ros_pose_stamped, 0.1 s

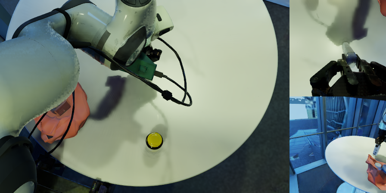R 597 -100 115, 0 1 -100, -1 100 1, 30. Camera 260 -244 1025, 25 9 -96, 35 -94 0
pose: {position: {x: 0.5967, y: -0.0996, z: 0.1147}, orientation: {x: -0.005, y: 1.000, z: 0.003, w: 0.002}}
gripper: {position: 0.0299}

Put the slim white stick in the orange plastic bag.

pose: {position: {x: 0.5401, y: -0.0358, z: 0.1950}, orientation: {x: 0.143, y: 0.990, z: 0.002, w: -0.001}}
gripper: {position: 0.0004}
